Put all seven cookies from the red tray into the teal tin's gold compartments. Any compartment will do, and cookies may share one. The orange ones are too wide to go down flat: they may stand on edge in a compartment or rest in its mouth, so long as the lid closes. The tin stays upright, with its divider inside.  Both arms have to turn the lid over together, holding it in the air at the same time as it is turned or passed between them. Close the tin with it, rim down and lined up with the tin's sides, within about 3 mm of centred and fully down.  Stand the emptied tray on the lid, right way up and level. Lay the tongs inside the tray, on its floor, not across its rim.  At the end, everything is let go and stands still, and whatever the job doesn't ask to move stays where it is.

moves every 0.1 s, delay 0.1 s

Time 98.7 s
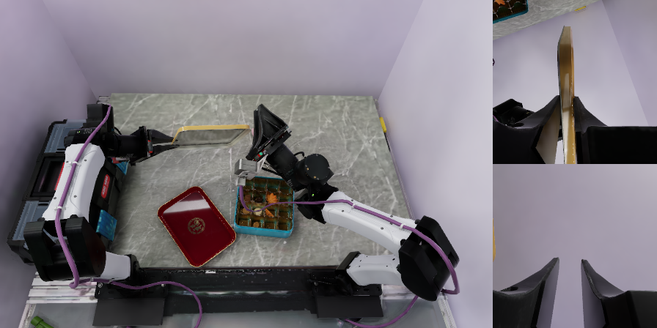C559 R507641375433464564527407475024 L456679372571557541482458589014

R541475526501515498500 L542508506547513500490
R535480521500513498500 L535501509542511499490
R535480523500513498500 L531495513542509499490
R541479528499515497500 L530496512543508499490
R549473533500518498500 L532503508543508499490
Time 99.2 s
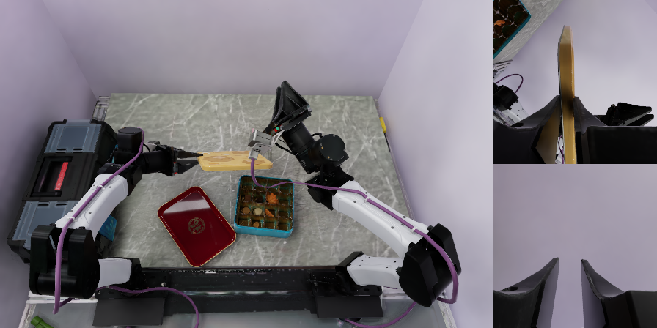C559 R521632386444463574523407471024 L471689369579539547497425566014

R550471535500518498500 L534507507542509499490
R538480529499515498500 L531505508541508499490
R528490525498511497500 L529500509542507499490
R515501516497507497500 L535501506548509499490
R508506510497505497500 L541507502554511498490
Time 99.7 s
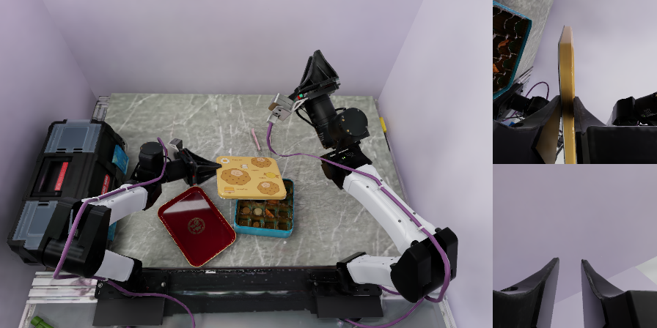C559 R537619396458460582519408464024 L485698367587522545506406535014

R504507506498504497500 L540519500546510499490
R503506505498503497500 L535525500538508499490
R503505504499503498500 L521517503526504499490
R503504504499503498500 L512511506518501499490
R504503504500503498500 L505504509512499499490
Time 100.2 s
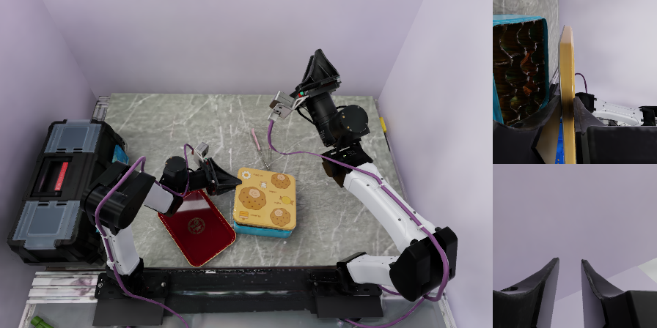C559 R537620397459462583517408466024 L499713363593511534511401502014

R504503503 L503502510509498499490
R503501502 L502502511507497499490
R503500501 L502501510506497499490
R501500500 L502498510506497498490
L502496510506497498490
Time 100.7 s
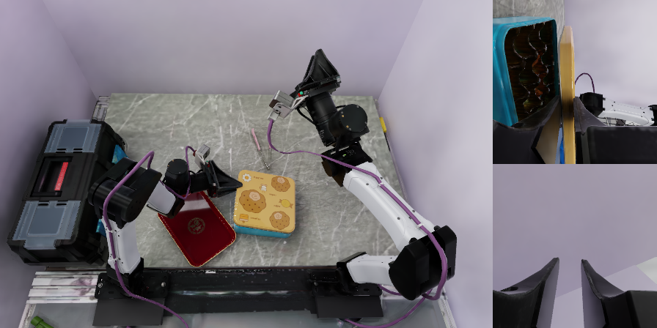C559 R538620398460462584515407465024 L499716363593512534513401499014

L501495510506497498490
L501495510506497498490
L501495510506497498490
L502495509506498498490
L502495509505498498490
